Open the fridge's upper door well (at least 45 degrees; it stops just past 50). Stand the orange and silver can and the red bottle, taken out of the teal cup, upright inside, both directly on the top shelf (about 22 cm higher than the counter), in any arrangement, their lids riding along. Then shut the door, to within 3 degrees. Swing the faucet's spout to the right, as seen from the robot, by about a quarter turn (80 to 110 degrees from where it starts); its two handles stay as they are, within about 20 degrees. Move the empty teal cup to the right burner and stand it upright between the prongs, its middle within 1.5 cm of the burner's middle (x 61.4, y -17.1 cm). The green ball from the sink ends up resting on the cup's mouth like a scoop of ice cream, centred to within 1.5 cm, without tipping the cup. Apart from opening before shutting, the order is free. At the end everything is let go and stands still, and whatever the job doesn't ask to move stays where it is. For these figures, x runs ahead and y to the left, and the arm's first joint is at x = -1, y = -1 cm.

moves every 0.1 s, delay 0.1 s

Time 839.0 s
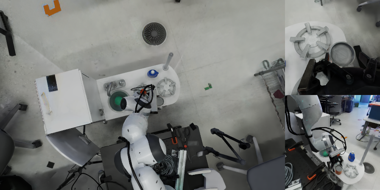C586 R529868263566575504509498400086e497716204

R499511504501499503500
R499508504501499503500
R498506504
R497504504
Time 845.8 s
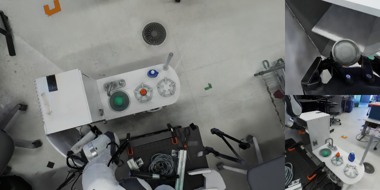C586 R415811222453572551574501567063e486662174

R468491512504494502490e505510516
R471490510504494502490e508508516
R475490510504495502490
R479490511504496502490
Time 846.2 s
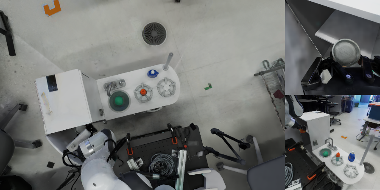C586 R408811224450570551572501569063e485665177

R479489510503497502490
R479488508503496502490e509505512
R478488507503496502490e510504513
R481488507503497501490
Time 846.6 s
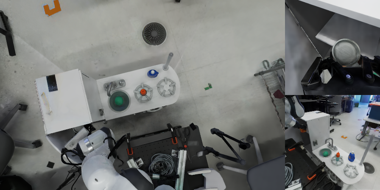C586 R405812226449570550571501570063e485667179

R485488508503498501490
R488488507503498501490
R488487505503498501490
R489487504503498501490
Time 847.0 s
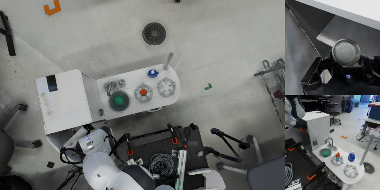C586 R403812226448569550571501571063e486669181

R490487504503498501490
R492488504
R496491504
R499494502
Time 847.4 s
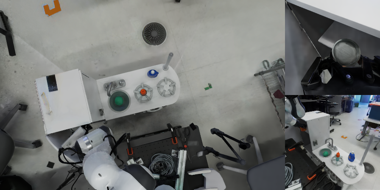C586 R401810227447568550569501572063e487669182

R500496501
R501497499
R501497499
R501497499
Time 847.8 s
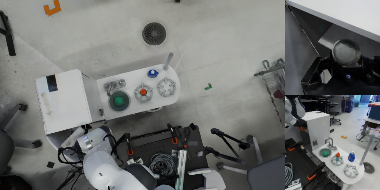C586 R400809228447568551569500572063e487669182

R501498499
R502498499
R502499499
R502500499
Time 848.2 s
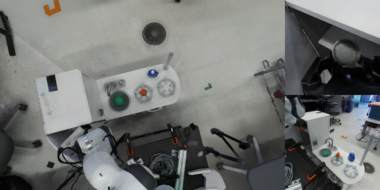C586 R400809228447568551569500572063e488668182

hold
hold
hold
hold
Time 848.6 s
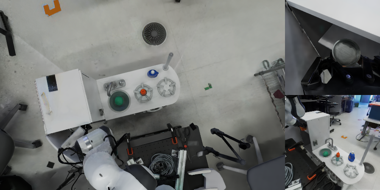C586 R401809227447568551569500572063e488668182

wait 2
R491504506
R483509512
R476512517
R474517518
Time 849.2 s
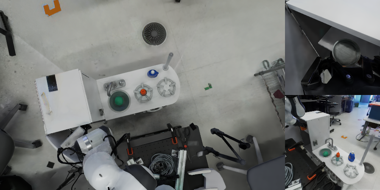C586 R399808229447567552570500572063e487669182

R475522517e492533519
R480523513498499498490e495532520
R483523510497499498490
R486521509497499498490
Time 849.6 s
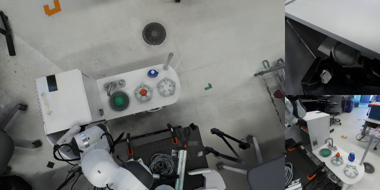C586 R394809233447565554570499571063e485673183

R487519508497498499490
R487518507496498499490e502525517
R487517506496498499490
R487517506496498499490
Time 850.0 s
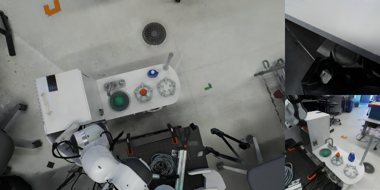C586 R391812235447565554570498571063e484676186

R489516506496499499490
R491514503496499499490
R493513502497498499490e504517513
R494512500497498499490e504515512
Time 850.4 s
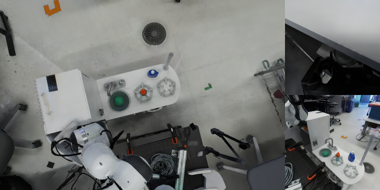C586 R390813236447566554571498571063e484679187

R495511501497498499490
R496511502497499499490
R497510502497499499490
R497507501
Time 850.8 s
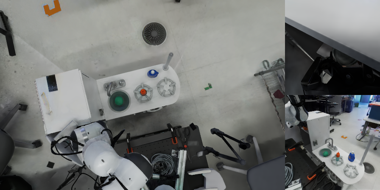C586 R389815236447567553570499572063e485681189

R498504500
R498501499
R500501498
R500501498
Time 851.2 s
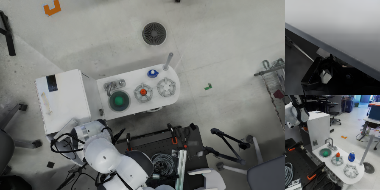C586 R388816237447568551569500572063e485683190

R501501498
R501501498
R501501498
R501501498
R501501498
R501501498
R501501498
R501501498
R501501498
R501500498
R501500498
R501501498
R501501498500500500525
R501501498500500500525
R501500498500500500525
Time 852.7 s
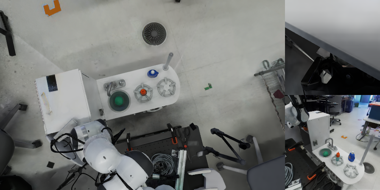C586 R388816237447568551569500572066e485683190

R501499500500500500518
R500495504501501501509
R500494506
R500494506
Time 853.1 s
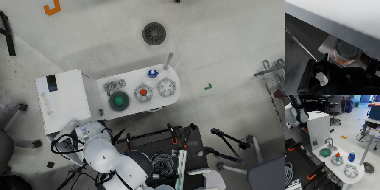C586 R388818235447569550569500572088e485683190

R500494506
R500494506
R500495505
R501497503
hold
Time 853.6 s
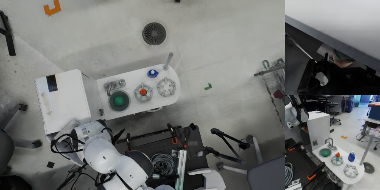C586 R388816237447568551569500572088e485683190

hold
hold
hold
hold
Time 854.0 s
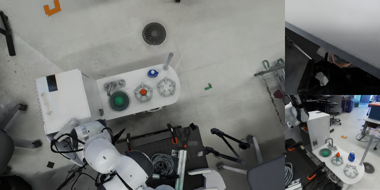C586 R388816237447568551570500572088e485683190

hold
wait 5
R509493493
R519487485
R529479479
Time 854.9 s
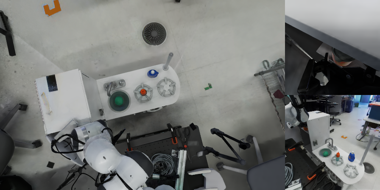C586 R389816236447568551570500572088e486682190

R536472475
R535471477e528461493
R539475476500500499490e530463493
R542481475499501498490
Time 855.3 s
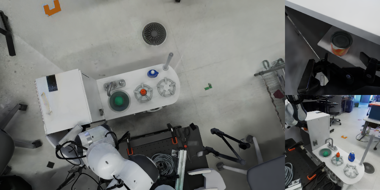C586 R398811230447568551570500572087e490674188

R546486474498502498492
R533489481
R534490485499503499490
R536491488499504499490
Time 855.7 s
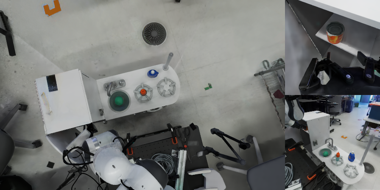C586 R410809223450571550571500570077e497666186

R542493488499506498492e523480495
R533493491499505499500e522485498
R535494499499508499500
R538494508499512499500
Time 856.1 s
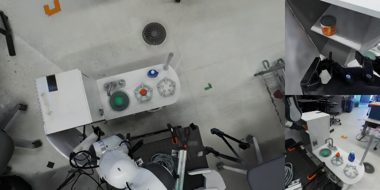C586 R420809220454572552575500567068e501662185

R543495514499516499500
R532494511499513499500
R532495515499514499494
R533495520499516499494
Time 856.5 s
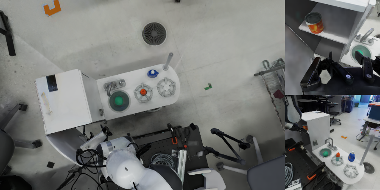C586 R432809223461573556582500557067e506659185

R536497523500518499500
R539497527500519499500
R540498529499520499500
R536498528499519500500
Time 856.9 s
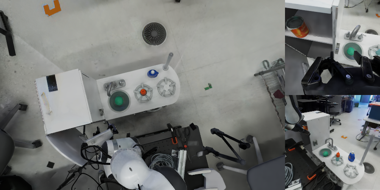C586 R442809229471573561590500543061e508658184

R536499529499520500500
R536500530500520500500
R533501528500519499500
R533503529500519499500
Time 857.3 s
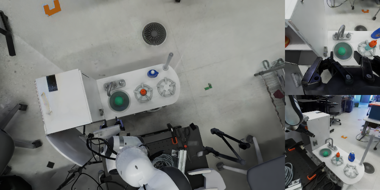C586 R454809238483573566597500525061e511657185

R532505531500519499500
R530506532501519500500
R530511533501519499500
R530516534501519499500
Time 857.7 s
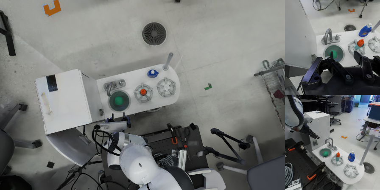C586 R465809246496572569600499507061e512658186

R528521532501518499500
R527527533502518499500
R527531533502518498500
R527534533503519498500
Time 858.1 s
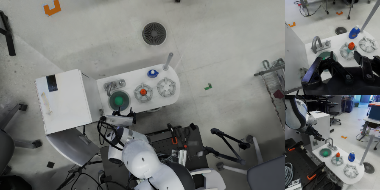C586 R475812255509569572599498489061e513661189

R526539532504518497500
R524542531505517497500
R523545530505516496500
R514538523503512497500
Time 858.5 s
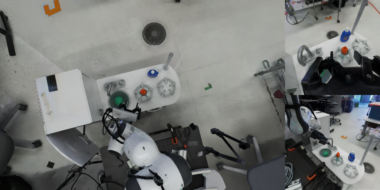C586 R485819263523563574596496473061e512669195

R513538522504512497500
R512536522504512497500
R512535522505512496500
R511534520504511496500
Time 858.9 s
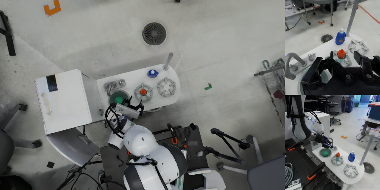C586 R490826269533558574592496462061e510679200

R508531516503509497500
R507528513502508498500
R506524511501507498500
R505521509501506498500
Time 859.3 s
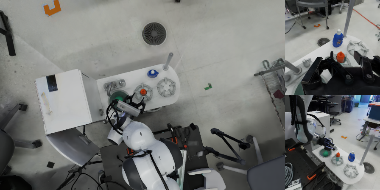C586 R494832273540554574589495455061e509687203

R504519508500505498500
R504518507500505498500
R504518507500505498500
R504518506501506498500
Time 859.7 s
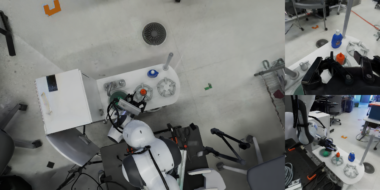C586 R495834275543552574588495453061e508690204

R503516505500505498500
R501515503499504498500
R500513501499503499500
R500511501499503499500
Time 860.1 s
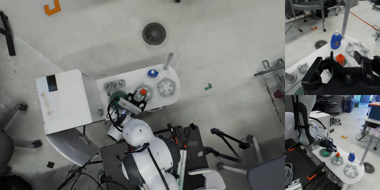C586 R496836277545550574587496450061e508693205

R500510500
R500510500
R499509500
R499507500
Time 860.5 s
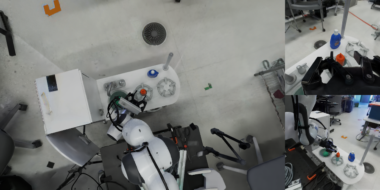C586 R497837277546550573586496449061e507694205

R499504501
hold
hold
hold
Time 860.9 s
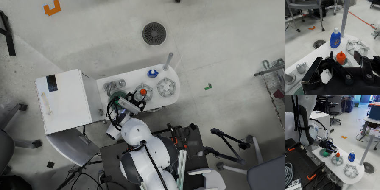C586 R496839277547550572585495448061e506696205

hold
hold
hold
hold
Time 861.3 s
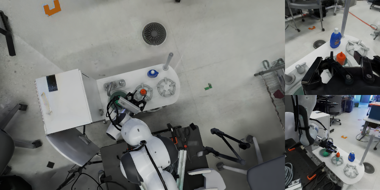C586 R496839277547550572585494448061e506696205

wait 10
R500500498
R500500498
hold
hold
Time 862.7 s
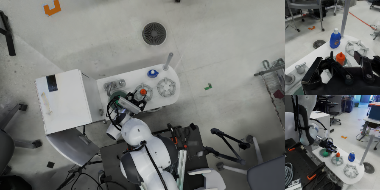C586 R497838277547550572585494448061e506696205

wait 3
R502510504
R504520508
R506527511
R506533513
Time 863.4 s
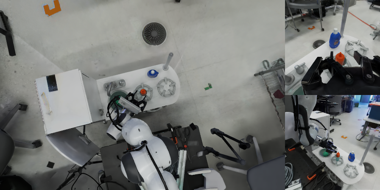C586 R497839277548551572585494448061e507696205

R504534515
R502531515
R500528514501497500500
R499524513501496500500
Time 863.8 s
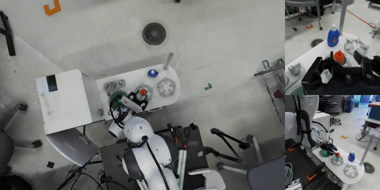C586 R500845278549551570584494446061e507701207

R499522513501496500500
R500521512501497500500
R500521512501497500500
R500521512501497500500
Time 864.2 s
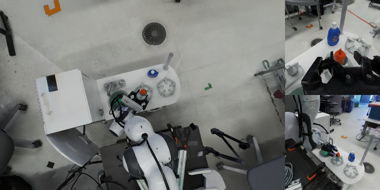C586 R500848279549551570584494446061e507705207

R499519511501496500500
R498516510501496500500
R498513509501497500500
R498512509501497500500
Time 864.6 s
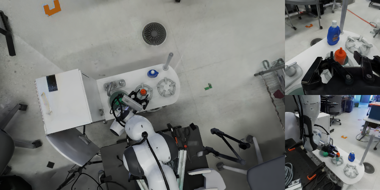C586 R501850280549551570584494446061e508707207

R497511508501497500500
R498510507501497500460
R499508504501498500460
R499504502500499500460
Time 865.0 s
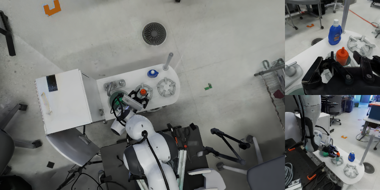C586 R501853281547551572585494448054e508709208

R498501501500500500460
R498498501500500500460
R498497500500500500465
R499498499500500500465
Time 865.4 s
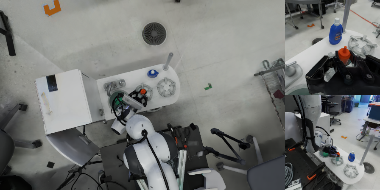C586 R500854282547551572586494448035e508710208

R500498499500500499465
R501498499
R501498499
R502498499
R502498499
R501498499
R501498499
R501498499
R501498499
R501498499
R501498499
R501498499
R501498499
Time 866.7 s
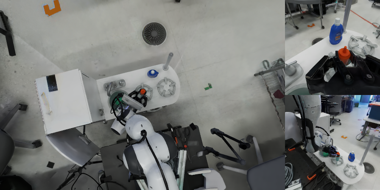C586 R500854282547551572586494449035e507710207

R500498499
R500498499
R500498499
hold
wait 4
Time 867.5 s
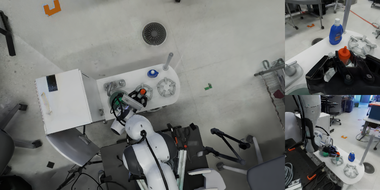C586 R500853282547551572586494449035e507710207

R501486498
R501473496
R501453495
R501439494
